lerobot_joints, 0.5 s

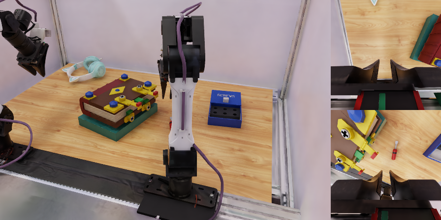R joints 19 94 82 -63 -11 -4, 291 -175 150, 17 25 -95, 42 -89 -16, 22. L joints 6 63 59 -50 4 5, 263 324 181, 58 -1 -82, -1 -100 0, 35. Camera -556 -440 623, 81 26 -52, 30 -95 0
{"right_j1.pos": 19.3, "right_j2.pos": 94.1, "right_j3.pos": 81.8, "right_j4.pos": -62.9, "right_j5.pos": -11.0, "right_j6.pos": -3.9, "right_grip.pos": 25, "left_j1.pos": 6.1, "left_j2.pos": 63.3, "left_j3.pos": 59.3, "left_j4.pos": -50.4, "left_j5.pos": 3.6, "left_j6.pos": 5.4, "left_grip.pos": 39}

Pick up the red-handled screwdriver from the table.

{"right_j1.pos": 12.6, "right_j2.pos": 103.7, "right_j3.pos": 79.7, "right_j4.pos": -51.9, "right_j5.pos": -16.3, "right_j6.pos": -6.0, "right_grip.pos": 24, "left_j1.pos": 6.1, "left_j2.pos": 63.3, "left_j3.pos": 59.3, "left_j4.pos": -50.4, "left_j5.pos": 3.6, "left_j6.pos": 5.4, "left_grip.pos": 40}
